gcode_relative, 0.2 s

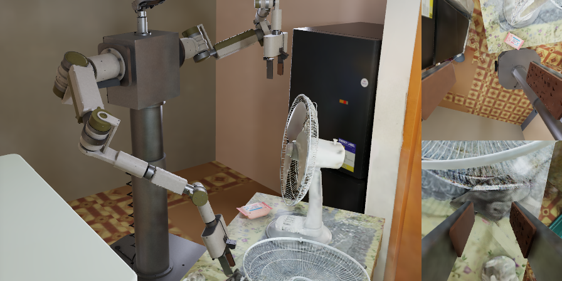R 595 -273 66, 35 13 -93, 35 -93 1, 42. L 411 375 598, 2 2 -100, -2 -100 -2, 84. Camera 1333 -1477 1042, -53 78 -34, 83 56 0

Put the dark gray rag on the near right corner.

T1 G91 G1 X6.5 Y-1.7 Z-9.7 A-0.1 B-0.1 C0.3 S31.2
